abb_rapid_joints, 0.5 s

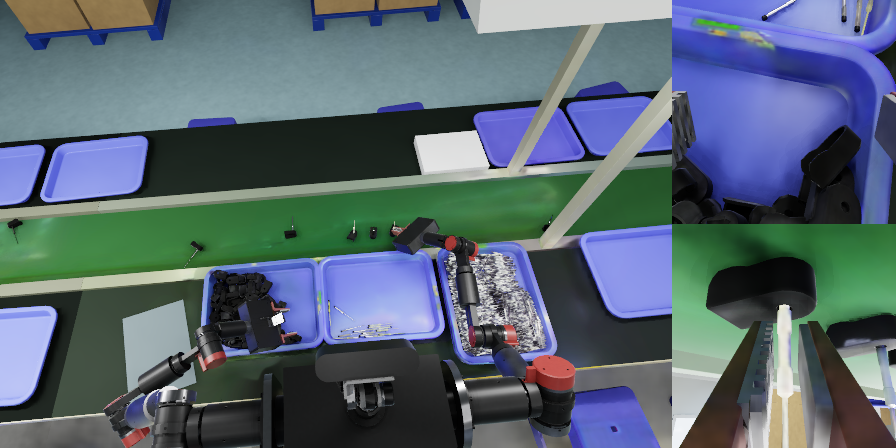R joints 137 -88 -85 -46 32 58 126, 647 -211 44, 60 43 -68, -63 78 -6, 9. L joints -91 -48 141 -141 -28 60 12, 314 188 114, 26 -65 -71, -96 -26 -12, 70. Camera -99 41 1347, 52 -2 -85, -8 -100 -3
T_ROB_R: MoveAbsJ [136.7,-87.9,-85.4,-46.1,31.9,58.1,125.8], vmax, fine, tool0;
T_ROB_R: g_MoveTo 9.1;
T_ROB_L: MoveAbsJ [-90.7,-48.3,140.7,-140.8,-28.1,60.5,12.0], vmax, fine, tool0;
T_ROB_L: g_MoveTo 70.0;

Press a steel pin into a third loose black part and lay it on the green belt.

T_ROB_R: MoveAbsJ [135.7,-87.6,-85.3,-49.6,31.6,60.5,127.0], vmax, fine, tool0;
T_ROB_R: g_MoveTo 58.4;
T_ROB_L: MoveAbsJ [-91.6,-47.3,140.4,-142.9,-29.2,61.4,10.7], vmax, fine, tool0;
T_ROB_L: g_MoveTo 69.1;
